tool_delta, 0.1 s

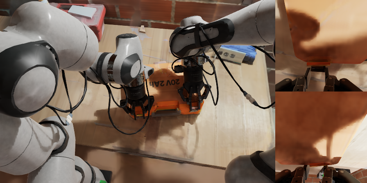R 172 836 432, 6 74 -67, 100 0 9, 31. L -57 839 400, 5 92 -38, 99 -1 10, 32. Camera 915, -7 85 53, 100 8 0

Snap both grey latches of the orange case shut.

R512503506500498501469 L509502487503493503468
